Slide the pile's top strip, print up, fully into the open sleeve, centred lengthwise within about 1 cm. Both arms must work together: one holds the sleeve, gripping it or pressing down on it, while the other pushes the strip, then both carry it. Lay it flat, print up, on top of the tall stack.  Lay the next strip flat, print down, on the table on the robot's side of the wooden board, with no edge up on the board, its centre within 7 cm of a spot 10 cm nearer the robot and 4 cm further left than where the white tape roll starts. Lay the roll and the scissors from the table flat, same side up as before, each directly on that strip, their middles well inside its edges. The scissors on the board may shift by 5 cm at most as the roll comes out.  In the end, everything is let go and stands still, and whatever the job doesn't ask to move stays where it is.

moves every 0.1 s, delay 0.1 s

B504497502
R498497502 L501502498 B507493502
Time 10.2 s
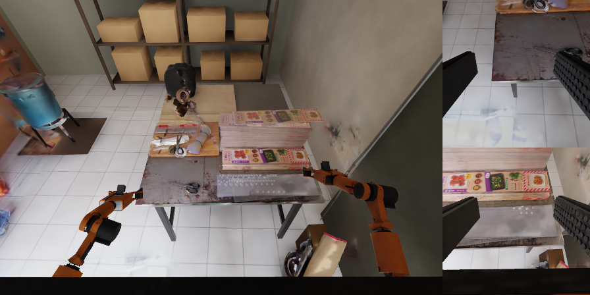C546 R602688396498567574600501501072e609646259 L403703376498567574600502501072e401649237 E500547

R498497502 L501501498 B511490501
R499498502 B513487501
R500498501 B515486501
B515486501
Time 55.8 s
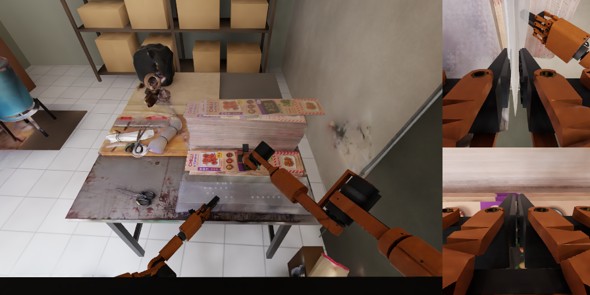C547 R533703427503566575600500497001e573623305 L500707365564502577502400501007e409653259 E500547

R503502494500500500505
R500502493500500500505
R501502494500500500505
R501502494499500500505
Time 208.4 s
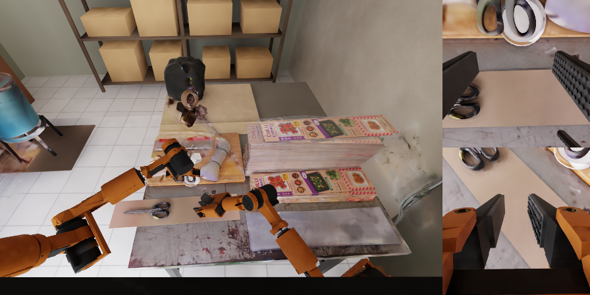C547 R480700353448578535556501583024e574647267 L465694382498596529600501505070e412627304 E500547

B519505500
B519505501
B520506501
B520506500
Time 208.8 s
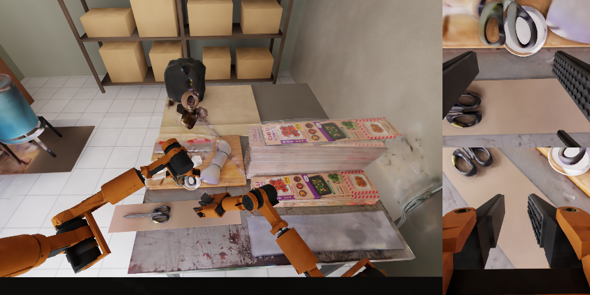C548 R473698350448578535557501582024e566644262 L458691379498596529600501504070e405625301 E500547

B520506500
B519505500
B519505500
B519505500
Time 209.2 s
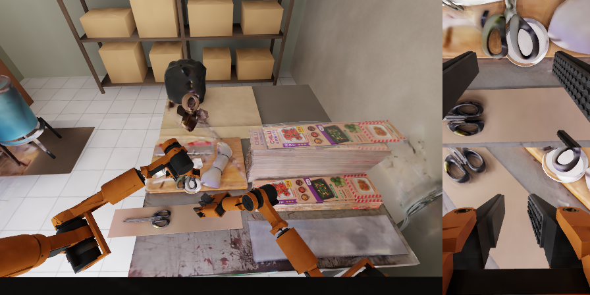C548 R474699349448578535557501582024e568645262 L459692378498596529600501504070e406625300 E500547

B519505500
B519506500
B519506500
B519506501
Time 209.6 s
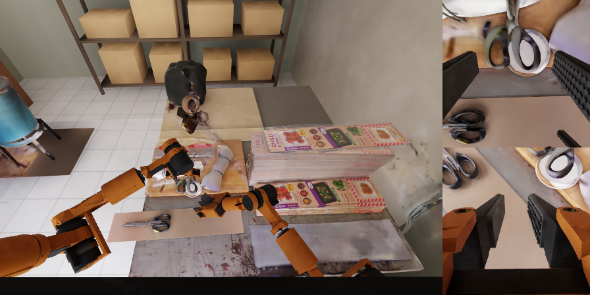C547 R477695351448578535557501582024e570641264 L462688381498596529600501504070e409622303 E500547

B519505501
B519505500
B519505500
B519505500
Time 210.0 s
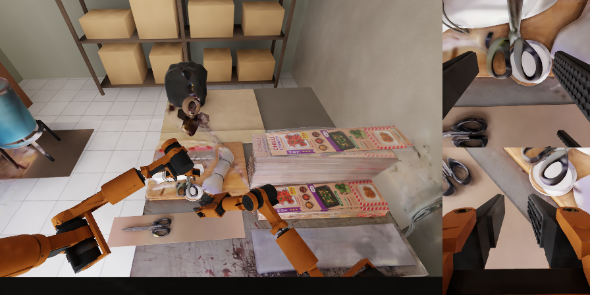C547 R476700349447578534555501583024e571646263 L460693378498596529600501506070e409627299 E500547

B519505500
B519506500
B514505500
B510504500
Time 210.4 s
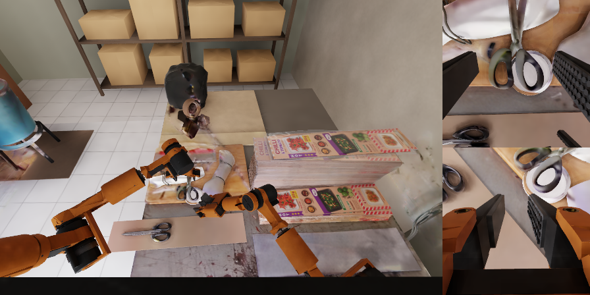C548 R480702351447578534555501583024e576648265 L465696379498596529600501506070e414629300 E500547

B505502500
hold
hold
hold
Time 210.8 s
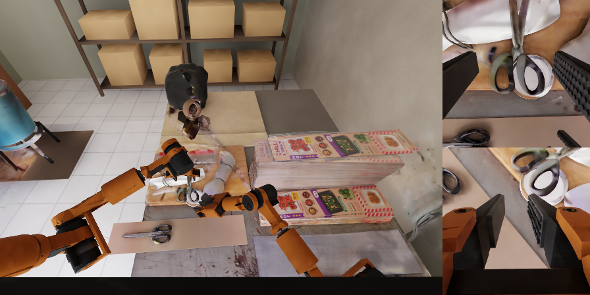C548 R481702350447578534555501583024e576648264 L465696378498596529600501506070e414629299 E500547

L500505502500500500469
L501511504501500500469
L501513505501500500477
L500513505
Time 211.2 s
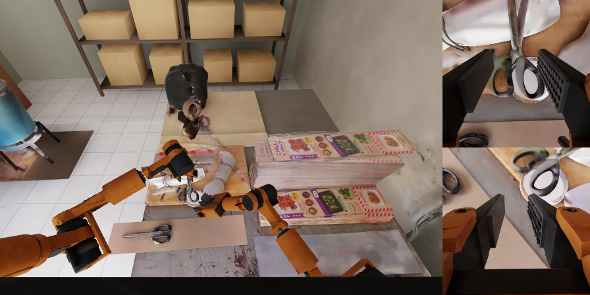C548 R481702350447578534555501583024e576648264 L465699380498595530600500506035e414629299 E500547

L500513505
L501512505
L501512504
L500511504
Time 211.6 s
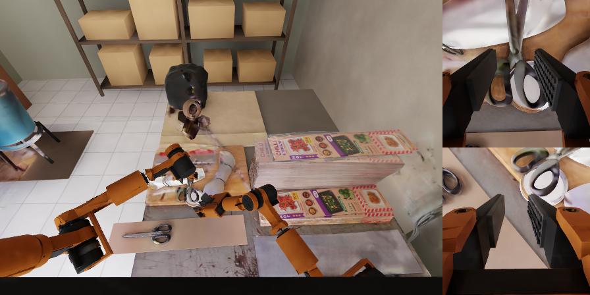C548 R481702350447578534555501583024e576648264 L466705381498595530600500506038e416629299 E500547

L500510504
L501508503
L501507503
L500507503
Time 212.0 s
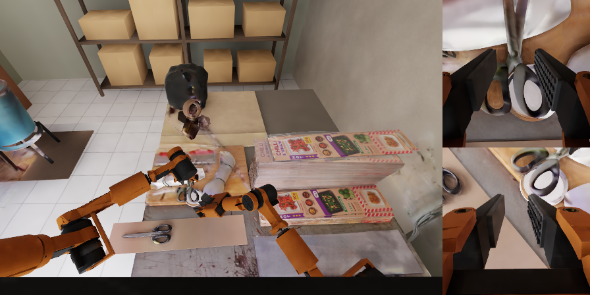C548 R481702350447578534555501583024e576648264 L466709382498595530600501505038e417629299 E500547

L500506502
L500505502
L500505502
L500504502
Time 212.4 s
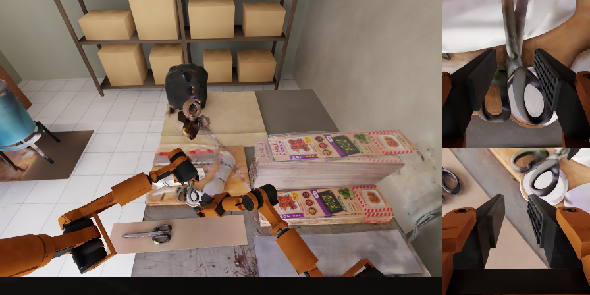C548 R481702350447578534555501583024e576648264 L466711383498595530600501505038e418629299 E500547

L500504502
L500504502
L501504502
L500504502
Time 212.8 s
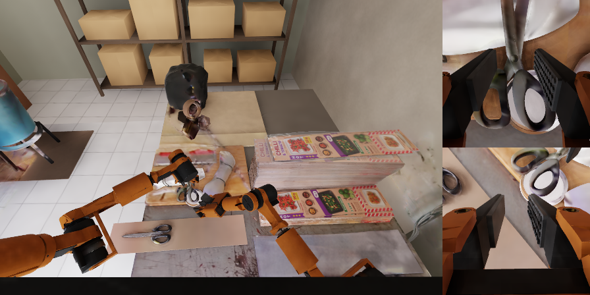C548 R481702350447578534555501583024e576648264 L466713384498595530600501505038e418629299 E500547

L500503501
L500503501
L500504502
L500504502
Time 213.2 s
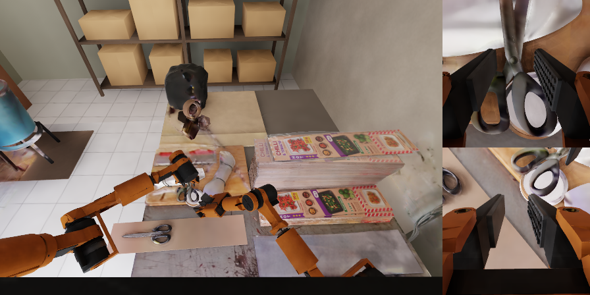C548 R481702350447578534555501583024e576648264 L466715384498595530600501505038e419628300 E500547

L500504502
L500504501
L500502501
hold
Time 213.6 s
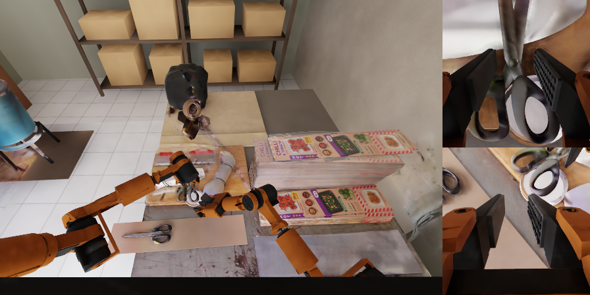C548 R481702350447578534555501583024e576648264 L466717385498595530600501505038e420628300 E500547

hold
hold
hold
L499500501500501499461
L498501502500500499461
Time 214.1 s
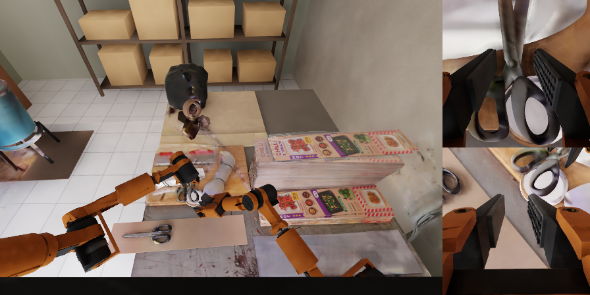C548 R481702350447578534555501583024e576648264 L466716385498595530600500504027e420628300 E500547

L498501502500499500473
L500500501500500500478
L500499500500501500478
L500499500500500500478
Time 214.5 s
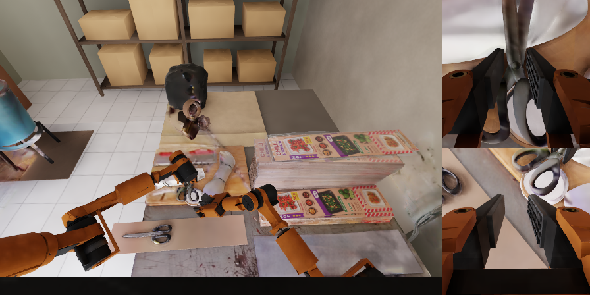C548 R481702350447578534555501583024e576648264 L465716386498595530600500505022e420628300 E500547

hold
L500499501
L500496502
L500494502
L500493506
L499494509
L500495509
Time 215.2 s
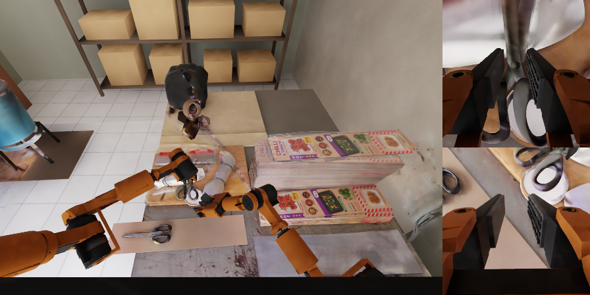C548 R481702350447578534555501583024e576648264 L465714388498595530600501505022e420627301 E500547

L500498506
L500498504
L500498505
L500499505
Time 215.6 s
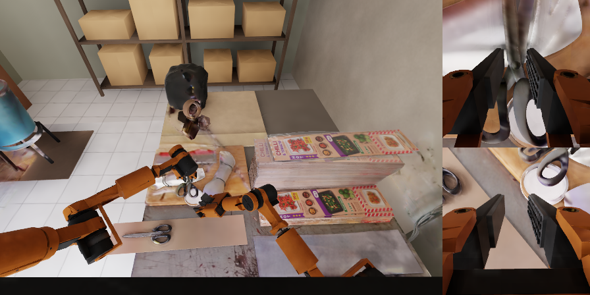C548 R481702350447578534555501583024e576648264 L465714390498595530600501505022e421625303 E500547

L500499505
L500498505
L501498503
hold
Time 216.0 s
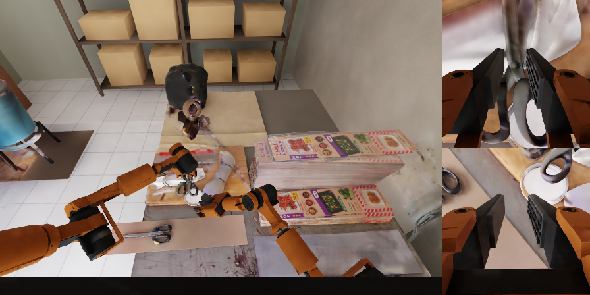C548 R481702350447578534555501583024e576648265 L465713392498595530600501505022e422623304 E500547

hold
hold
R491507509
R481514518500499499500
R484510515
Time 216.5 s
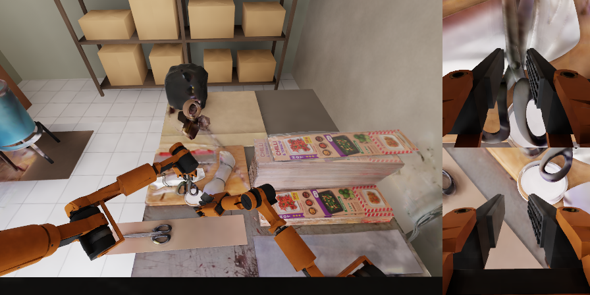C548 R478706353448579534555500583024e574647267 L465713392498595530600501505022e422623304 E500547

R485509514
R484511516e492488521
R488507510e497491518
R491506509
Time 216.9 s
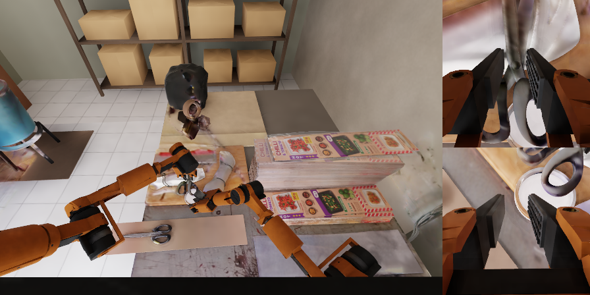C548 R472710359448578534555500584024e569642274 L465713392498595530600501505022e422623304 E500547

R491510507
R494506505
R495505504
R495507503
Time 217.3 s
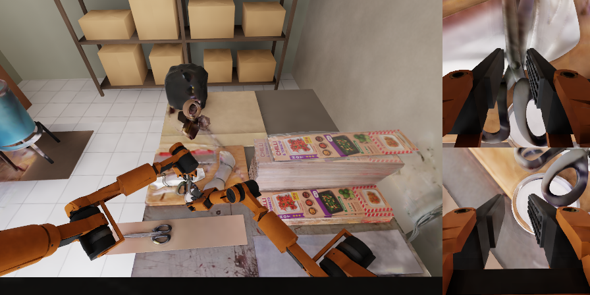C548 R470714361448579534555500584024e567640278 L465713392498595530600501505022e422623304 E500547

R496505502
R497504502e502497508
R497504502e503497508
R498503502
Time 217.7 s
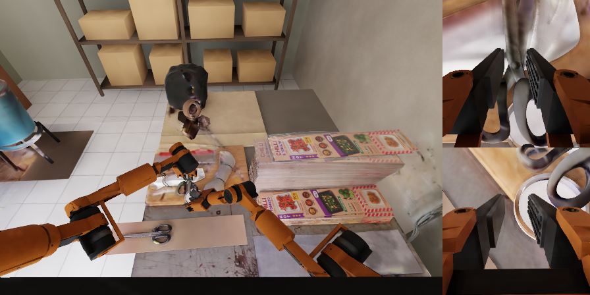C548 R467716361448578534555500584024e566639280 L465713392498595530600501505022e422623304 E500547

R498504501
R498504501
R498504501
R499502500
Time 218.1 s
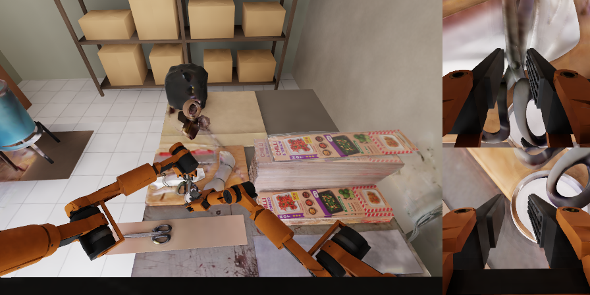C548 R467717363448578534555500584024e565638281 L465713392498595530600501505022e422623304 E500547

hold
hold
hold
R499499498500500500476
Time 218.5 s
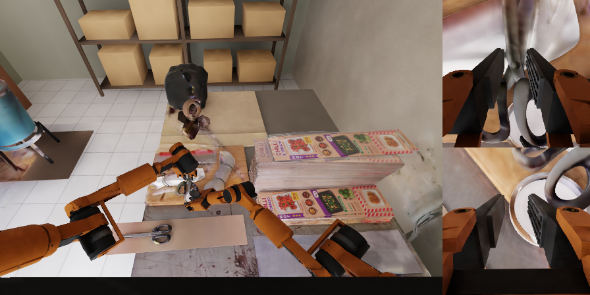C548 R467717363448578534555500584024e565638281 L465713392498595530600501505022e422623304 E500547

R498499495500500500476
R498500496500500500486
R499500498
hold
